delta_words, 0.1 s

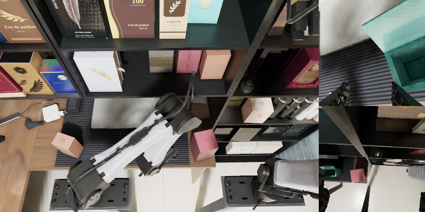R 315 364 369, -1 88 47, 100 0 2, 94. L -66 953 317, -24 71 66, 88 44 -16, 45. Camera 1132, 0 89 47, 100 0 0

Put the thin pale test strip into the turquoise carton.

R right 0 tipaway 0 L left 24 down 10 near 15 tipaway 5 ccw 13 tipright 5 close 5
